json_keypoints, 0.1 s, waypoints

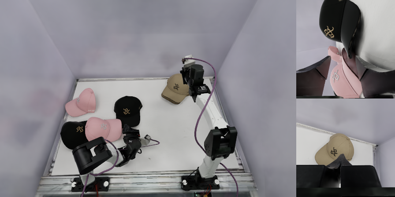R 556 -253 290, 94 8 -33, 17 -96 24, 0. L 303 113 58, 96 -2 -28, -28 -9 -96, 60. Camera -92 -18 985, 56 0 -83, -2 -100 -1
{"right": {"points": [443.4, -262.4, 329.6, 554.5, -243.2, 287.2, 557.8, -262.3, 292.0]}, "left": {"points": [187.9, 114.9, 91.2, 292.0, 109.2, 19.5, 314.3, 116.5, 96.0]}}

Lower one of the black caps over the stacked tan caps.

{"right": {"points": [433.7, -266.9, 369.7, 540.3, -246.2, 317.6, 542.3, -266.1, 317.7]}, "left": {"points": [183.7, 122.7, 89.1, 288.6, 119.7, 18.6, 309.9, 126.9, 95.0]}}
